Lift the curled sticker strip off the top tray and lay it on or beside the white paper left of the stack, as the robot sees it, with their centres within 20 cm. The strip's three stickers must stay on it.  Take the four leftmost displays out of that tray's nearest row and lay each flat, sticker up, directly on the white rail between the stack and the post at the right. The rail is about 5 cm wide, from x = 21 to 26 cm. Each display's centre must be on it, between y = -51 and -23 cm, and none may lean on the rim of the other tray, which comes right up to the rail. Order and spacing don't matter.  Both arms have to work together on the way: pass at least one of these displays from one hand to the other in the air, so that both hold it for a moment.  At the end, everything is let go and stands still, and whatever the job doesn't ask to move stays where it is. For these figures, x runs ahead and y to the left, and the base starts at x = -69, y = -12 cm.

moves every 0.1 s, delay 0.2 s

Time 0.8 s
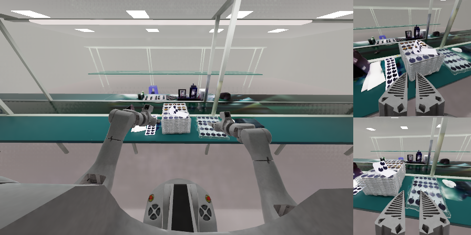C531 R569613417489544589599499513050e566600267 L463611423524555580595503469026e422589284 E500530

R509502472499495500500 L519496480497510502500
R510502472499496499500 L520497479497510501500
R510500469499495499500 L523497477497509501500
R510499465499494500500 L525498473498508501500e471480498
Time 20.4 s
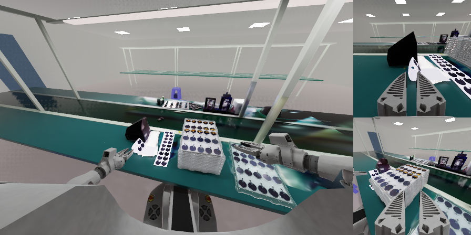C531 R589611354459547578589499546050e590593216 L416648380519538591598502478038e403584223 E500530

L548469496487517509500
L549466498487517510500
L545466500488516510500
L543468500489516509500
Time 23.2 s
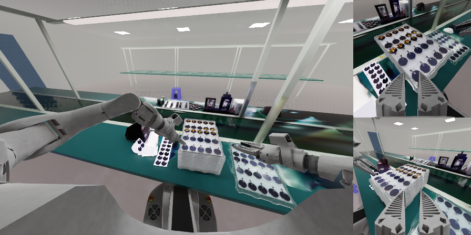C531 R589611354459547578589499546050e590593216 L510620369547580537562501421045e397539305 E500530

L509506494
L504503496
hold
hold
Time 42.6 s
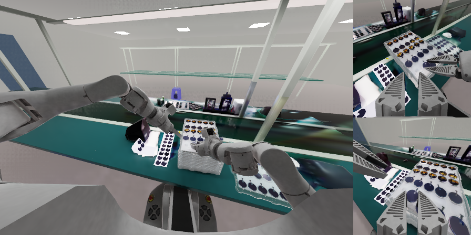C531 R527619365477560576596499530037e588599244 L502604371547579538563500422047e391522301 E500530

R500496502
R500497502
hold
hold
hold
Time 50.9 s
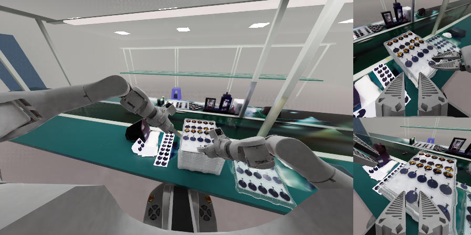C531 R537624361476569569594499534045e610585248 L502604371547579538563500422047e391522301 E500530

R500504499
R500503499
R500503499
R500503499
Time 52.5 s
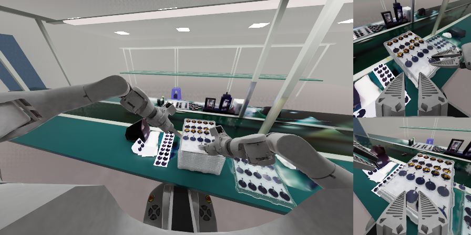C531 R539621363476568570594499533039e612584250 L502604371547579538563500422047e391522301 E500530

hold
hold
hold
R508500502
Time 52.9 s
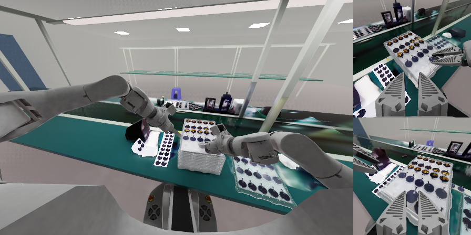C531 R539619363475567570594499534039e613582249 L502604371547579538563500422047e391522301 E500530

R516500506500501500490
R533502512500503499490
R544501516499503499490
R554502518498504499490
R560503520498504499490
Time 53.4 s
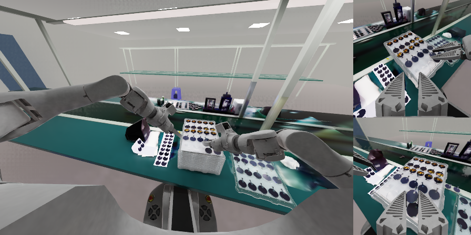C531 R548617367476566571595499532039e615580248 L502604371547579538563500422047e391522301 E500530

R563505521498504499490
R563506521498504499490
R561508524498504499490
R561510526499504499490
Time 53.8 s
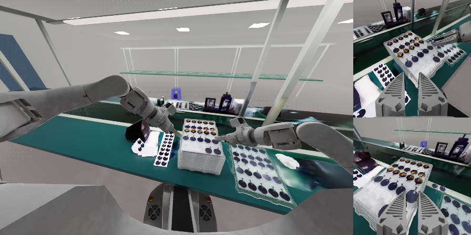C531 R571616377480567572596499527039e620574246 L502604371547579538563500422047e391522301 E500530

R560511531500505500490
R558514534500505500490
R555518537500505500490
R554518540500505499490e496501529
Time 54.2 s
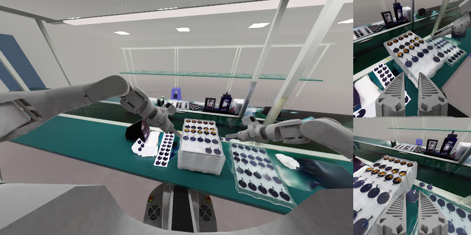C531 R595622386484568571598500522039e622570249 L502604371547579538563500422047e391522301 E500530

R550520543501505499490e490507534
R543521546502504500490
R541523547502504501490
R540522548502505501490
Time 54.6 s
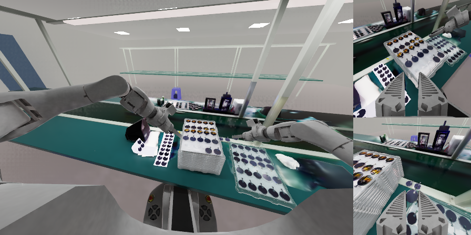C531 R615635399489570570599498517039e620571260 L502604371547579538563500422047e391522301 E500530

R534519544503505501490
R528517540503504501490
R518519528
R510519519
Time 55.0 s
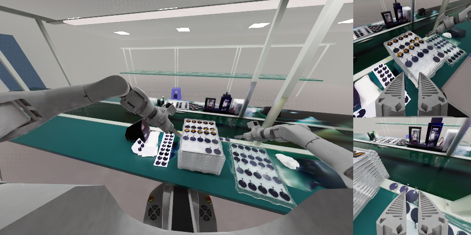C531 R631648414493570571599498511039e613574275 L502604371547579538563500422047e391522301 E500530

R503520509
R499520504
R497515501
R497510500
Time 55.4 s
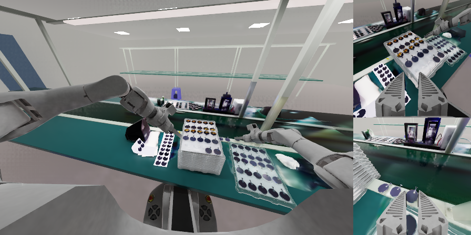C531 R635657419494569572600499510039e606576285 L502604371547579538563500422047e391522301 E500530

R498506500
R498506500
R499504501
R499502501
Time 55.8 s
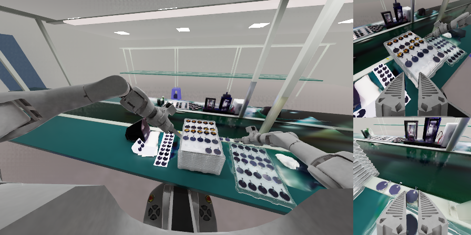C531 R635661419494569572600499510039e603577286 L502604371547579538563500422047e391522301 E500530

hold
hold
hold
hold
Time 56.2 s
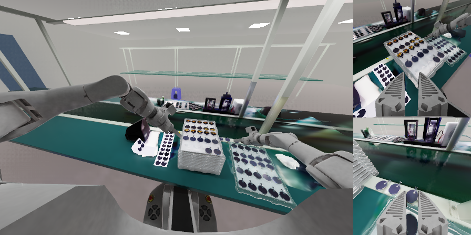C531 R635662419494569572600499510039e603577287 L502604371547579538563500422047e391522301 E500530

hold
hold
hold
R500500500499500500514
R500500500499500500507
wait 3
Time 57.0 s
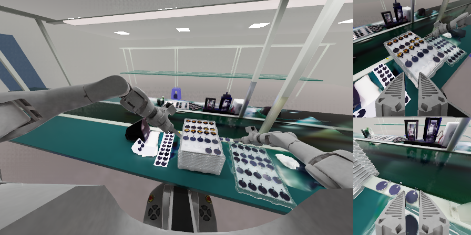C531 R634662419494569572599499510047e603576287 L502604371547579538563500422047e391522301 E500530

hold
R500492497
R500483495
R497475488
R492474481500500500500
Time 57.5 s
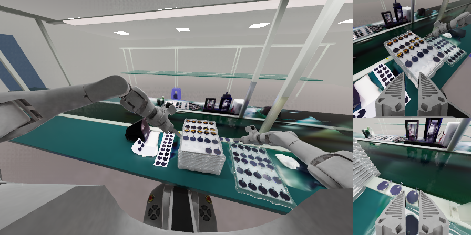C531 R634659419493569572599499510046e605576285 L502604371547579538563500422047e391522301 E500530

R479471470500498499500
R470469462500496499500
R463469456499495499500
R463470454499495499500
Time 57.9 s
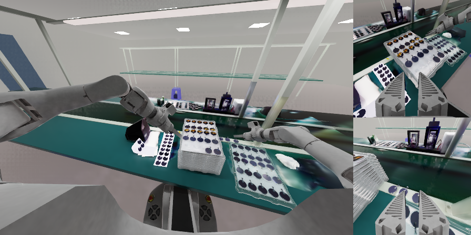C531 R627644413492567574599500511046e614575272 L502604371547579538563500422047e391522301 E500530

R459472453499495499500
R457476452498495499500e509494462
R453481451498495499500e502502467
R448485451498495500500
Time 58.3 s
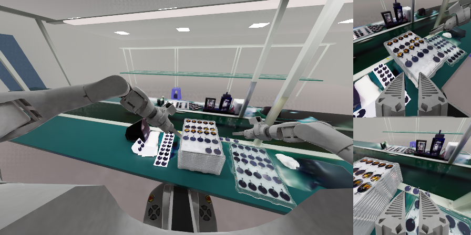C531 R613626399488565575599499516046e622570254 L502604371547579538563500422047e391522301 E500530

R444490452498495500500
R443491454499495500500
R442496456500496501500
R441501458500496501500
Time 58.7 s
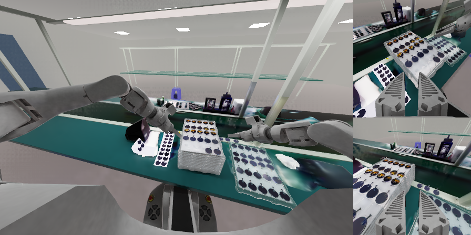C531 R593617382484565574597498522046e621571243 L502604371547579538563500422047e391522301 E500530

R442503460500496501500
R444502463501496501500e485516482
R451505469500497501500e487513487
R459505476499498500500
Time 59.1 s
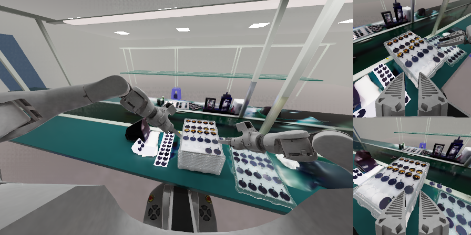C531 R570616367480564574596498527046e617577235 L502604371547579538563500422047e391522301 E500530

R468507486
R474506495499499500500
R480505501
R486504504500500499500
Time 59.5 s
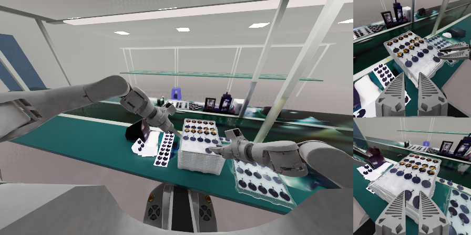C531 R554620358478566572595499530046e613581232 L502604371547579538563500422047e391522301 E500530

R493501504
R499497504
R500498502
hold
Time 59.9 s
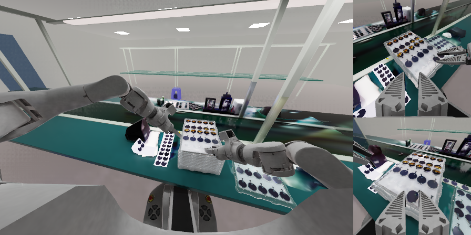C531 R549622358478567571595499530046e612583236 L502604371547579538563500422047e391522301 E500530

hold
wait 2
R501504500
R501508500
R500509498
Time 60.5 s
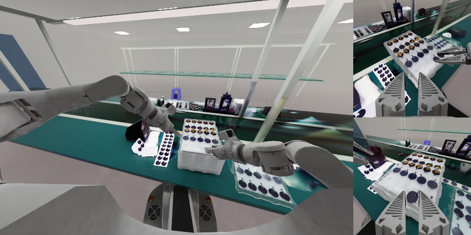C531 R549622359478566572595498530046e612583236 L502604371547579538563500422047e391522301 E500530

R499507498
R499505499
R500504499
R500504499
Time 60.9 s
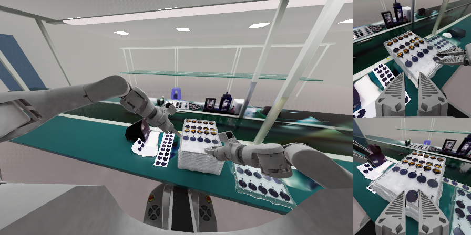C531 R549624359478566572595498530046e612583235 L502604371547579538563500422047e391522301 E500530

R500504499
R500503499
R500503499
R500502499499500500479
